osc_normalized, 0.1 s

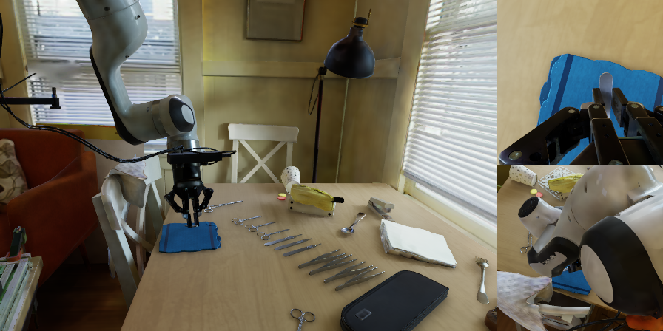R 462 159 58, -1 -43 -90, -100 1 1, 12. Camera 252 -579 432, 43 86 -27, 90 -44 3

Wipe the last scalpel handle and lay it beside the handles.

[-0.006, -0.012, -0.003, 0.000, 0.000, 0.000, 1.00]
